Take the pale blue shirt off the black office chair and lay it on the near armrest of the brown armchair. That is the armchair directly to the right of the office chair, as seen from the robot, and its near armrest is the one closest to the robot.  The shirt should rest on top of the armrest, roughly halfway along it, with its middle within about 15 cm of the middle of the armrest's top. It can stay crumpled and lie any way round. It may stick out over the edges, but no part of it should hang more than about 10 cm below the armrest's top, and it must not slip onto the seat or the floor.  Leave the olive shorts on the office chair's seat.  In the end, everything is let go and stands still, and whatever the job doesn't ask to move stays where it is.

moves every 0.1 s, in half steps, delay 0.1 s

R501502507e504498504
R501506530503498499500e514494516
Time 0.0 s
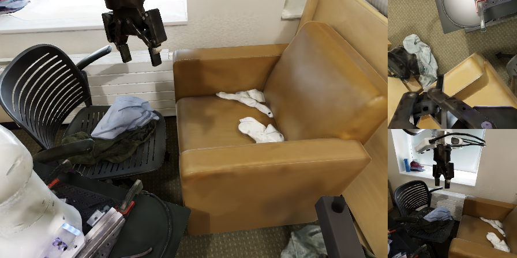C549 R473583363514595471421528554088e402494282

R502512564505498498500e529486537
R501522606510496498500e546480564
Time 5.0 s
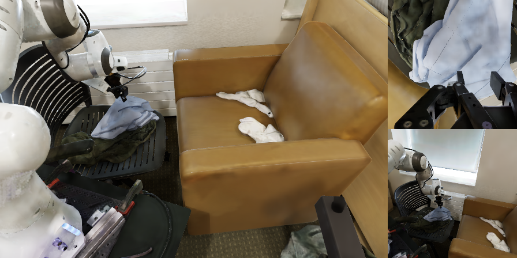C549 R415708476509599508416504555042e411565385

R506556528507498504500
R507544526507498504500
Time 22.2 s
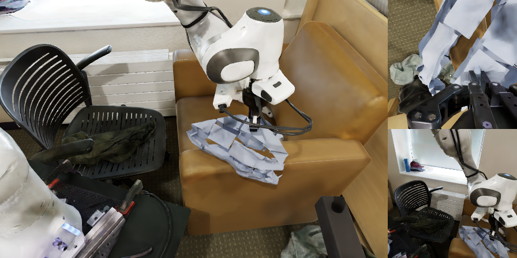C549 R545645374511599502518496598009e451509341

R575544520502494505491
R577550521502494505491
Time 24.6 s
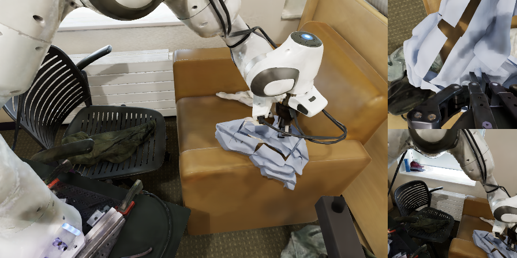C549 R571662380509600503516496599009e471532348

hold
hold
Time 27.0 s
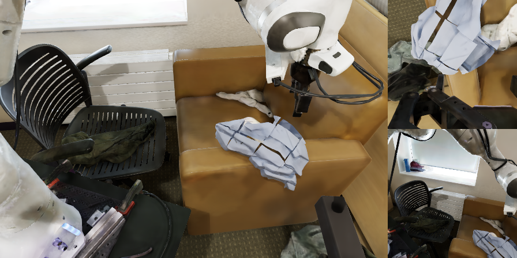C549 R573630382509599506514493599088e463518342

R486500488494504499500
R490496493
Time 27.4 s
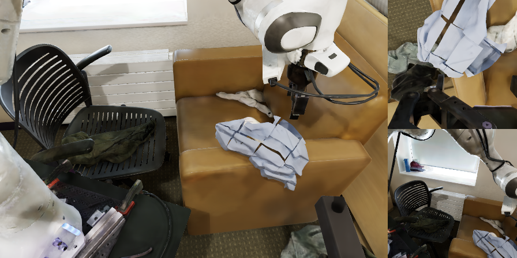C549 R571631380508600503516496599088e462518343

R501496498
hold
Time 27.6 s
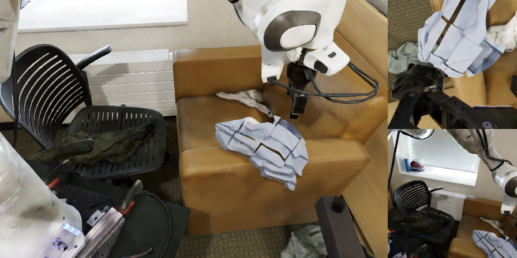C549 R571631380508600503516496599088e462517343

R504502502
R505502503
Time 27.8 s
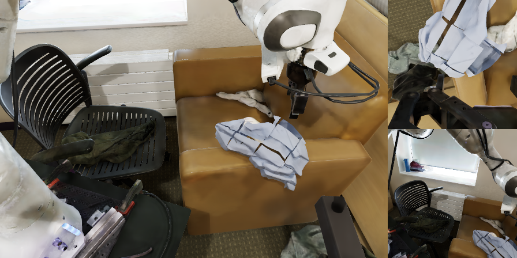C549 R570630380508600503516496599088e461517342

R505502503
R505502503
R504502502
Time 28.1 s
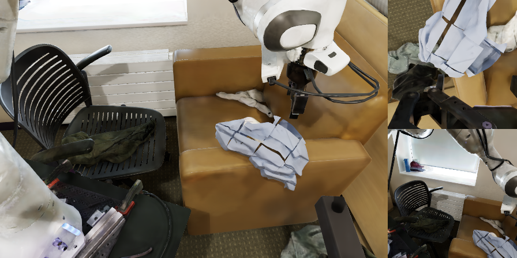C549 R571630380508600503516496599088e461517342

R504504502
R502504501
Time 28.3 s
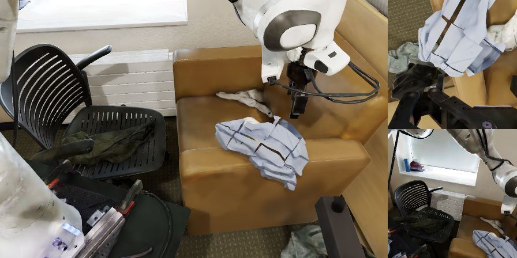C549 R571630380509600503516496599088e461517342

R502504501
R501504503
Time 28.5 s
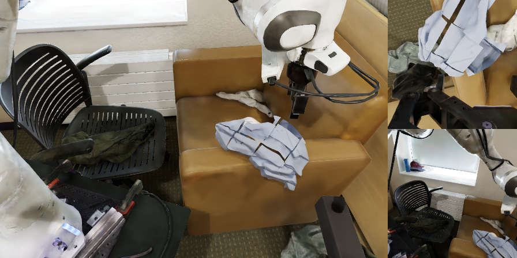C549 R571630380509600503516496599088e461517342

hold
hold
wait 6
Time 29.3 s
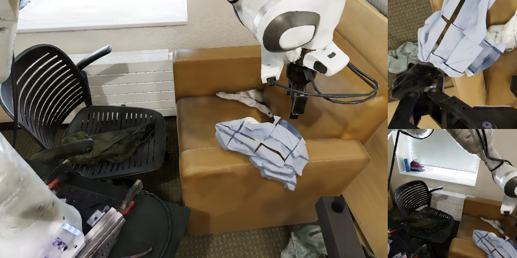C549 R571631380509600503516496599088e461517342

hold
hold
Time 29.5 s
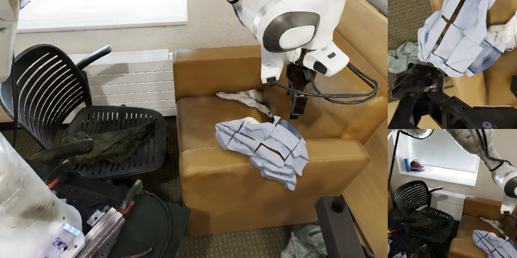C549 R571631380509600503516496599088e462517343

done
